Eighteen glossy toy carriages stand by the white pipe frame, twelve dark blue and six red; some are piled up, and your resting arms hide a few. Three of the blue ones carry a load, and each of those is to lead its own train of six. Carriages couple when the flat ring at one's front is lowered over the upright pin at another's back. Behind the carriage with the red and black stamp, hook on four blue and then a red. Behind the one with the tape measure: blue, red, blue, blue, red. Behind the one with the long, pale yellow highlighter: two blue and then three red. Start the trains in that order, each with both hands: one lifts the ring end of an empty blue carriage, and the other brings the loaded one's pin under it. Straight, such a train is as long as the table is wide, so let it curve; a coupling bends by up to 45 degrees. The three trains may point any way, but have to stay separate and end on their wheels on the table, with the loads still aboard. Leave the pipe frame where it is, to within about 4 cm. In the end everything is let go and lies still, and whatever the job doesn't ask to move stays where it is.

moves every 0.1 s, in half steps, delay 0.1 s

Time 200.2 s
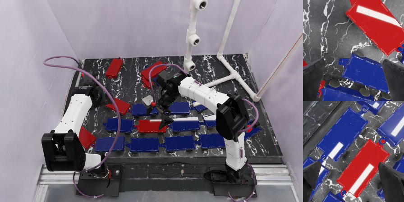C557 R488692346433555450441501581091 L426698377488586550597498526092

L628450630530564512500
L631450632530566509500
L638450634532570506500
L645450634531574503500
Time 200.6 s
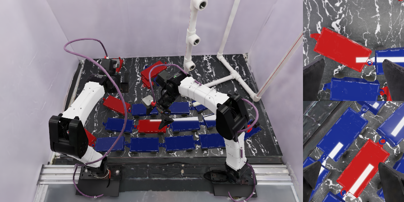C557 R488692346433555450441501581091 L445691395502579562600502494092

L652452629532578499500
L655452628529580495500
L654452623529578492500
L652456615528578490500
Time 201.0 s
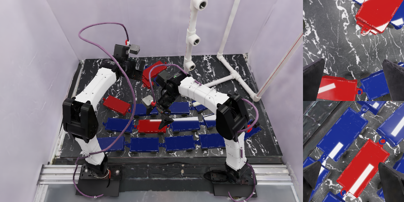C557 R488692346433555450441501581091 L466683415525570567592505461092

L637468593524570489500
L622480573518564490500
L600500552512554493500
L583516537506546494500
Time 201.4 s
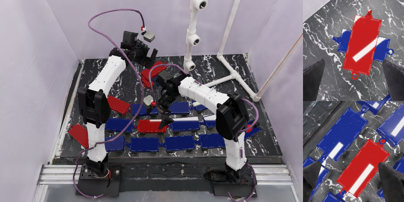C557 R488692346433555450441501581091 L484676432548559566577509436092

L567538522500538496500
L556552512498532496500
L544564505497524498500
L535566501497520498500
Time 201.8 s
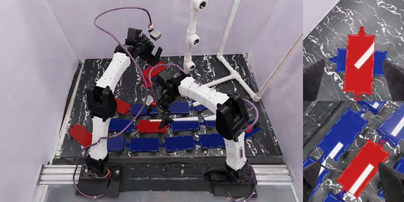C557 R488692346433555450441501581091 L492679437558556559567510426092

L529570502495514497500
L526580505492512497500
L523578505491510499500
L521574504490508501500
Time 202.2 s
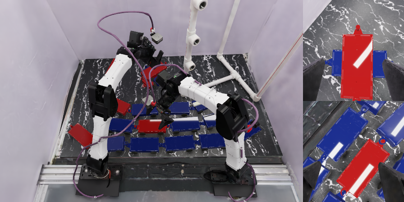C557 R488692346433555450441501581091 L493684438560557556564509423092

L519560500493508500500
L517542499496506500500
L517532499497506498500
L517530499497506498500
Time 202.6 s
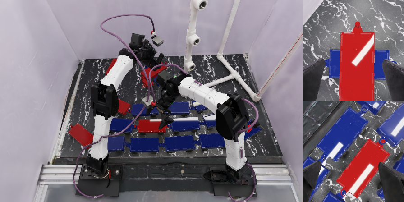C557 R488692346433555450441501581091 L494689438560559554563507423092

L516530498497506498500
L517530496497506498500
L517528496497506498500
L512526496497506498500
L508516498
L500504500
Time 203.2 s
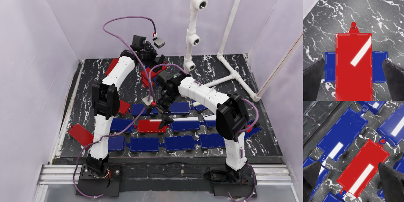C557 R488692346433555450441501581091 L496693438562559552561506421092

L499494502
L497492501
L496492502
L496494502
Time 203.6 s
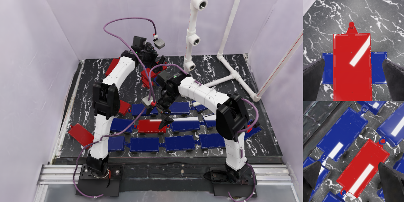C557 R488692346433555450441501581091 L496694438562559551560505420092

L496494500
L497494501
L497494501
L497494501
L497494501
L498494499
L498494499
L500494500
L498494499
L500494500
L498494499
L494506501499498502500
L491516503496498502500
L489532502495496504500
L489546502492496505500
L489560502490496505500
L491572503487496506500
L491576503487496506500
L491580503487496506500
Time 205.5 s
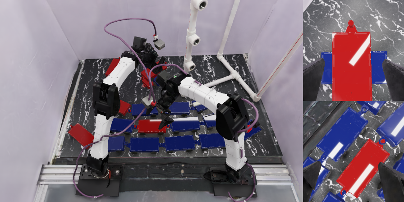C557 R488692346433555450441501581091 L496696438562560550560504420092

L491570503488496507500
L491556503490496505500
L491546506492496505500
L491540506493496503500
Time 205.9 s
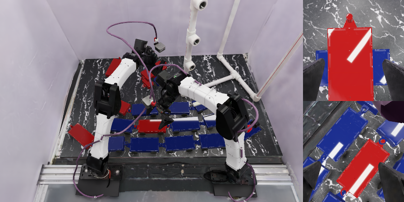C557 R488692346433555450441501581091 L496701437561563548560502420092

L491534506495496504500
L491532506495496504500
L491530506495496504500
L491528506
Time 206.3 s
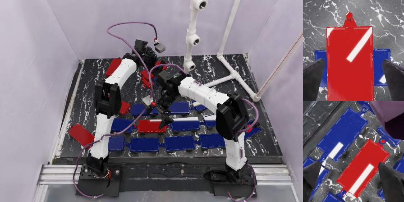C557 R488692346433555450441501581091 L496703437561563548560502420092

L492520505
L495504504
L498492503
L500490500
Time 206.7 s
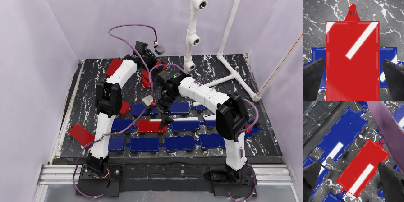C557 R488692346433555450441501581091 L495707438559566547561501421092

L500490500
L502490501
L502490501
L502490501
L501494498
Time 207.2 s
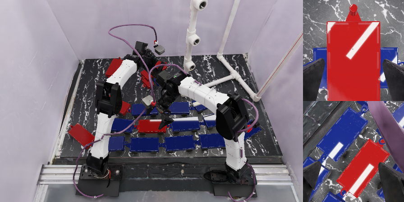C557 R488692346433555450441501581091 L495706438559565547562502421092

L501496498
L499498497
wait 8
L500496500500500500467
L500496500500500500467
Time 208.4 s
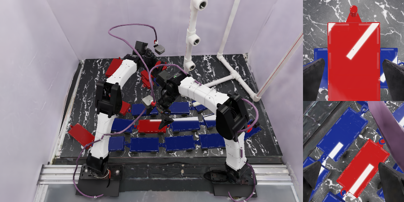C557 R488692346433555450441501581091 L495706438559565548562502421088

L500496500500500500475
L499496502500500500489
L500484500503500499489
L499472497507500497489
L499444497510500495490
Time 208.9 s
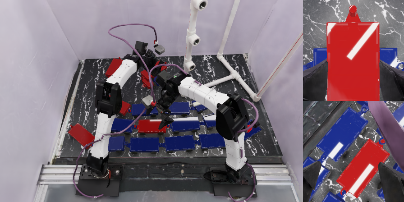C557 R488692346433555450441501581091 L495706438559565547562501421071

L500416496516500494490
L501398498519502493490
L503390499520502491490
L494404498516498494490
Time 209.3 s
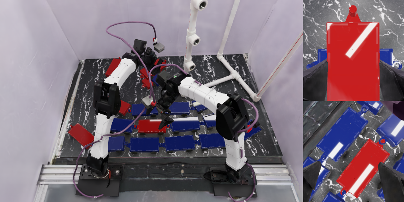C557 R488692346433555450441501581091 L494700437560563549562503421071

L487418501512494493490
L462430500509484494490
L441434500508472495490
L397442493506454494490
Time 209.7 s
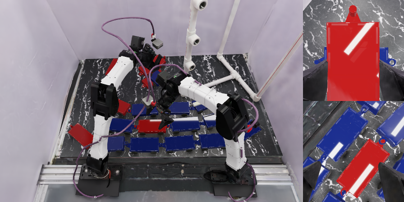C557 R488692346433555450441501581091 L492693436559562552564504423071

L367450496509440494490
L340456497510426492490
L326458505515418491490
L321460509518412490490
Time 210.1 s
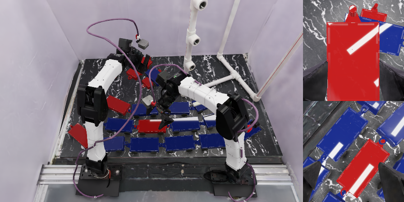C557 R488692346433555450441501581091 L471690431543565563582502443071

L319464507518410490490
L319464507517410492490
L318466506517410492490
L316482501517410492490
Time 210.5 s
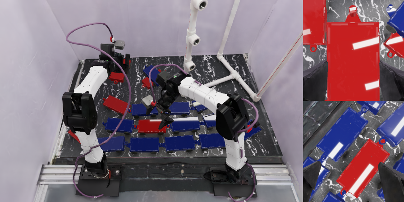C557 R488692346433555450441501581091 L444688428514563576598502481071

L315500495516410494490
L335532494516420494490
L355554497517428496490
L394574503517446499490
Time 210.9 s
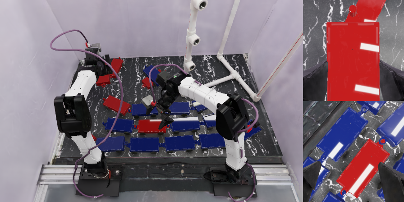C557 R488692346433555450441501581091 L417692425484563576598500521071

L426580512519458500490
L455576521519474500490
L473578528516482501490
L482572524509488501490
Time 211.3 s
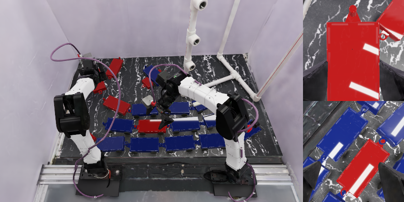C557 R488692346433555450441501581091 L406705423471562573592499538071

L486564522506490502490
L488548519504492500490
L489538514503492502490
L489528510503492502490
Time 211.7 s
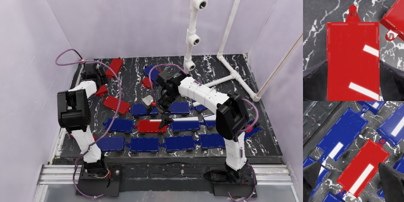C557 R488692346433555450441501581091 L406713424470563572592499540071

L489520510505492503490
L489516510506492502490
L490516508506494502490
L490518508503494502490
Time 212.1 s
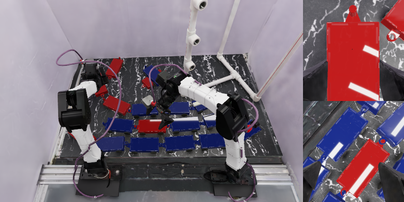C557 R488692346433555450441501581091 L405714424469562572592499540071

L491518506503494502490
L491516506503494502490
L495510504
L495502504
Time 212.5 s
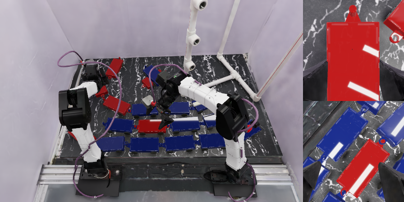C557 R488692346433555450441501581091 L405717425468562571591499542071

L498494503
L500494504
hold
hold
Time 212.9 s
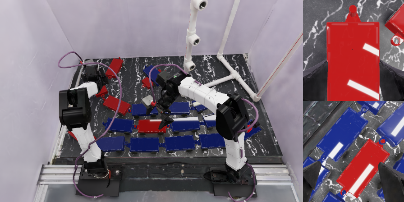C557 R488692346433555450441501581091 L404716425466561572590499543071

hold
L501504498
L500508496
L500510496
L500512496497500501490
L500510496
L499510497
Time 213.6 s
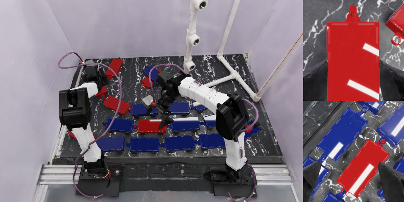C557 R488692346433555450441501581091 L404717425466561572590499543071

L499508497
L499508497
L501506498
L501506498
L501506498
L501504498
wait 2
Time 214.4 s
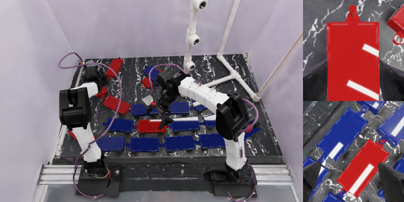C557 R488692346433555450441501581091 L404718425466561571590500543071

hold
L502508497
L500516496496500500490
L500524496
L502528497493500500490
L501528498493500500490
L501524498
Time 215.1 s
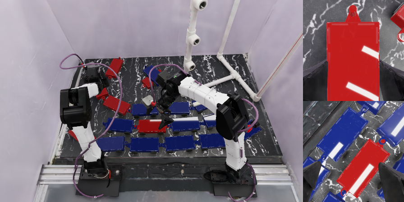C557 R488692346433555450441501581091 L404722424466563570590501543071

L502514501
L501504503
L502498504
L501496503
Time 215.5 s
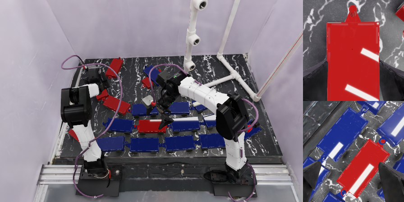C557 R488692346433555450441501581091 L404724424466565568590502543071

L501496503
L501496503
L502496501
L502498501
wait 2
L500498500500500500523
L500498500500500500523
L500498500498500499520
hold
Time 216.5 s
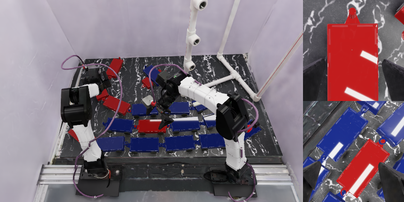C557 R488692346433555450441501581091 L404724424466564569590501544091

hold
hold
hold
hold
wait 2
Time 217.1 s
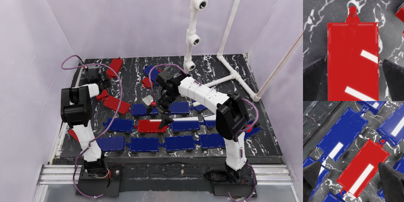C557 R488692346433555450441501581091 L404724423466565568590502543092

L502496504
L501494506
L502496504
L501500503
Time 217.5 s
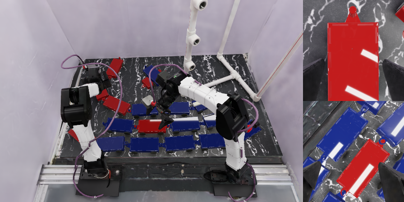C557 R488692346433555450441501581091 L404724424466565568590502543092

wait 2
L501488503504500500500
L501476503507500500500
L500448507513500501500
L499422509519500500500
L501404513522502502500
L500394514522502502500
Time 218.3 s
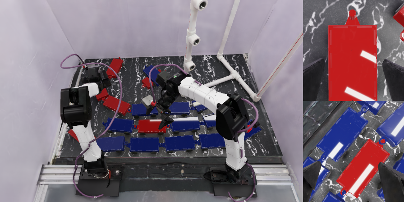C557 R488692346433555450441501581091 L404721424466563570590501544092

L516404531519512503500
L526418548514524504500
L550436585513544509500
L569452611515562514500
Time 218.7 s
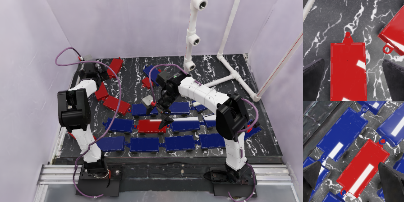C557 R488692346433555450441501581091 L404707430467555577591497541092

L587476632515576517500
L599500638512586518500
L595502625515582514500
L588488614519576512500
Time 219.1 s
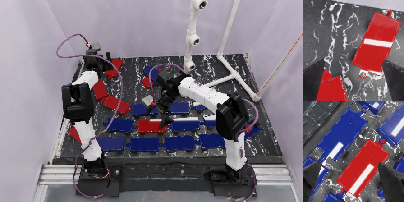C557 R488692346433555450441501581091 L414702450490548587599500512092

L575488584517564511500
L567494567513556509500
L553520539506542506500
L543540523501532506500
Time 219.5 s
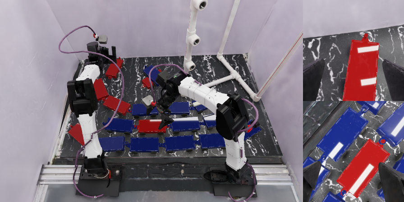C557 R488692346433555450441501581091 L422699465512539591599503485092

L530562505493522503500
L523570501491516503500
L519558500493512503500
L516546501493510503500
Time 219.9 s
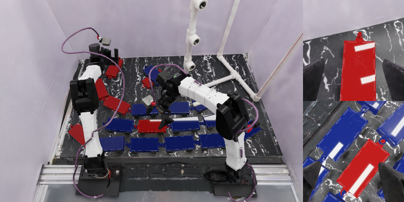C557 R488692346433555450441501581091 L424707466519542589597503478092

L514526500498508503500
L514514500501508503500
L516508501502508501500
L516508501502508501500
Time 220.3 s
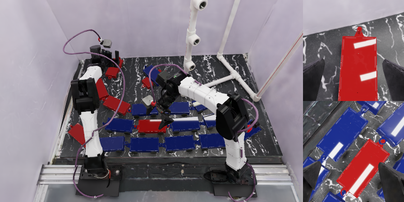C557 R488692346433555450441501581091 L424710466520544588597503477092

L514506500502508501500
L514508500502508501500
L513508501501508503500
L511508502501506503500
L506506502
hold
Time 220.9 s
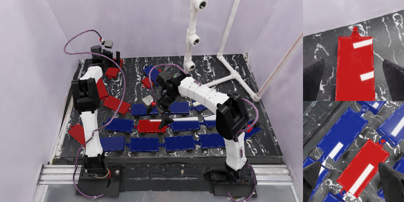C557 R488692346433555450441501581091 L426711466522544587596503474092

L496496502
L496492502
L496494502
L496494502
L496492502
L496494502
L496494502
L496494502
L497494501
L499494502
L499496502
L499496502
hold
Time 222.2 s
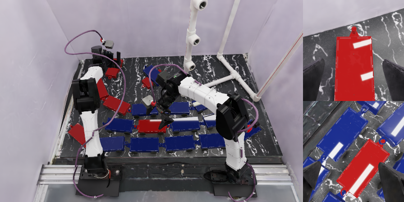C557 R488692346433555450441501581091 L427712466523544587596504473092

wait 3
L497510498
L494520498496500500500
L495536497494500498500
L496554495491500499500
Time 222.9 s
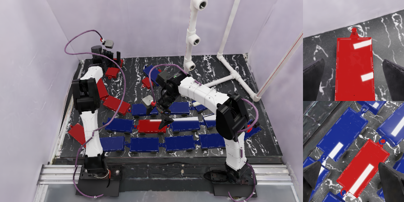C557 R488692346433555450441501581091 L427711467523544587596504473092

L498568492487500499500
L499574490487500499500
L499568490487500499500
L499556490489500498500
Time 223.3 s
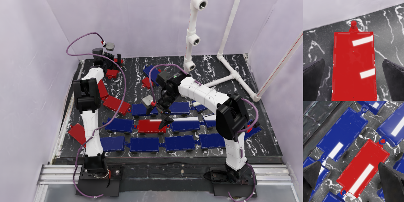C557 R488692346433555450441501581091 L427718466523547585596503473092

L498542492491500499500
L500534493493500500500
L499528494
L499524494
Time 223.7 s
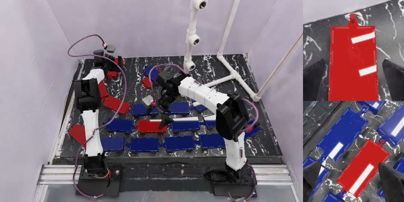C557 R488692346433555450441501581091 L427721466523549584596502473092

L499524494
L499522494
L499522494
L499520494
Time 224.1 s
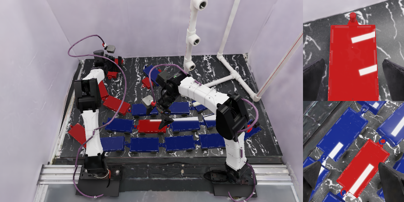C557 R488692346433555450441501581091 L427722466523549584596502473092

L499516494
L498508496
L498504496
L499502497
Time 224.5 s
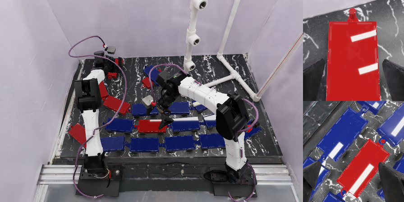C557 R488692346433555450441501581091 L427724465523550583596501473092

L498502496
L499502497
L499502497
L499502497
L499502497
L499502497
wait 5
L498500499500500500467
L498500499500500500467
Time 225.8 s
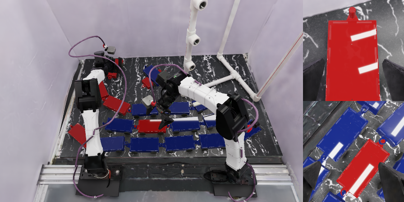C557 R488692346433555450441501581091 L427724465523551583596501473088

L498500499500500500475
L500500500501500498489
L500500500500500500489
L500500500500500500489
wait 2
L500486500503500499490
L499472502506500499490
L500440504510500499490
L500410507516500501490
L497388508519500500490
L496366509522500500490
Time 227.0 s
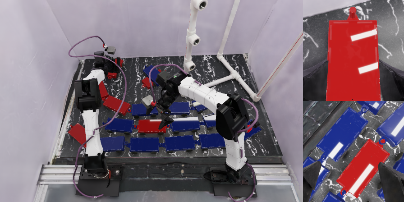C557 R488692346433555450441501581091 L426724465523551583596501473071

L469350511522498502490
L444344509521496501490
L409358508519494503490
L385368509519492503490
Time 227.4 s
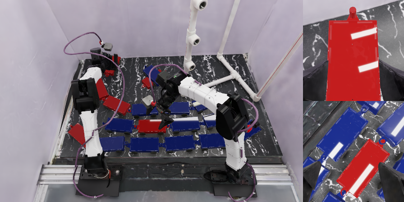C557 R488692346433555450441501581091 L422716464521549584597502475071

L390400508518494505490
L410428506517496504490
L454460509515502503490
L485484512515506503490
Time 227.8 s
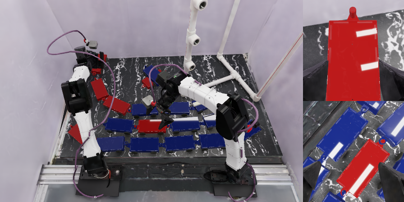C557 R488692346433555450441501581091 L401711463513548587598503483071

L512506515511508502490
L519526515507510500490
L517532514503508499490
L517534514503508499490
